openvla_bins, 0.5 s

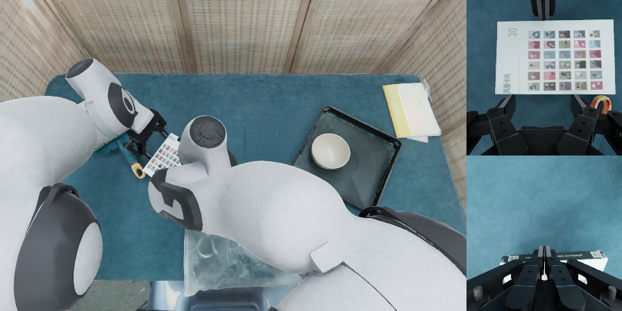R -134 27 838, -26 22 94, -52 79 -33, 1. L -238 -32 870, 28 48 84, -53 80 -28, 70. Camera 863, 1 -37 -93

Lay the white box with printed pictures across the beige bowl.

133 124 119 128 128 128 0 133 125 121 128 127 128 210
